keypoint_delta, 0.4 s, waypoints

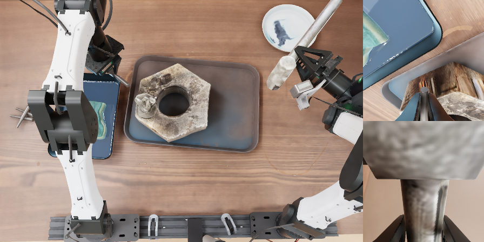R 299 688 395, -72 -2 69, -3 -100 -6, 31. L -190 775 385, 11 99 -13, 62 4 78, 7. Camera 913, 0 95 30, 100 -1 0

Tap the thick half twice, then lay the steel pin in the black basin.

R497506488501473499504534505 L451497471476503500475503522
